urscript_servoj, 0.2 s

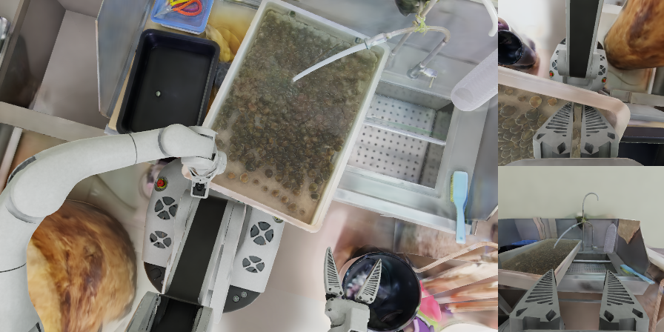R joints -154 -3 49 -152 40 -23 21, 335 -410 254, 92 3 -38, 2 -100 -2, 119. L joints -19 14 128 -83 -8 -23 -58, 467 16 116, -4 1 -100, -11 99 1, 20. Camera 374 -127 1400, 10 3 -99, 25 -97 0
servoj([-2.6851, -0.0538, 0.8592, -2.6565, 0.6928, -0.4100, 0.3615]) # right
rq_move(2) # right
servoj([-0.3311, 0.2495, 2.2284, -1.4408, -0.1433, -0.4017, -1.0049]) # left
rq_move(213) # left

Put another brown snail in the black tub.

servoj([-0.3280, 0.2453, 2.2279, -1.4348, -0.1436, -0.4031, -1.0050]) # left
rq_move(224) # left
